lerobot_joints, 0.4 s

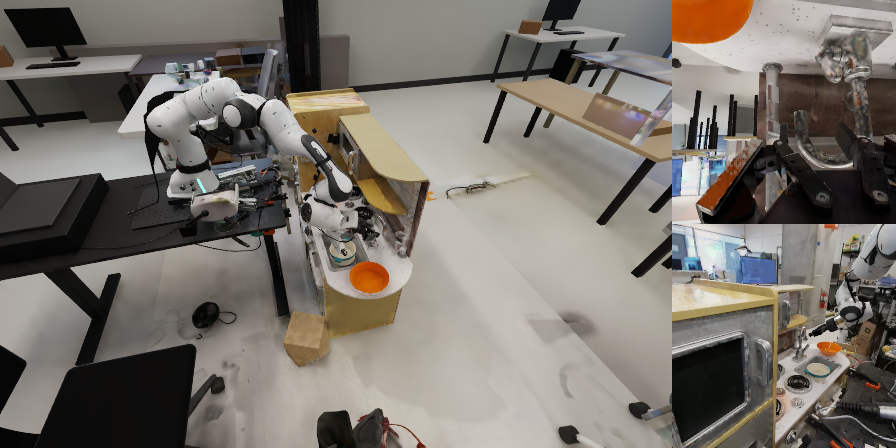R joints -27 67 -15 -76 110 135 -130, 697 -409 154, 81 14 -57, -18 98 -1, 55. Camera 339 -1246 999, 17 72 -67, 97 -23 0
{"j1.pos": -26.6, "j2.pos": 67.2, "j3.pos": -14.9, "j4.pos": -75.7, "j5.pos": 109.6, "j6.pos": 134.8, "j7.pos": -130.3, "grip.pos": 62}

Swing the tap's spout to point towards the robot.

{"j1.pos": -26.4, "j2.pos": 65.3, "j3.pos": -13.7, "j4.pos": -77.7, "j5.pos": 113.6, "j6.pos": 137.8, "j7.pos": -131.1, "grip.pos": 50}
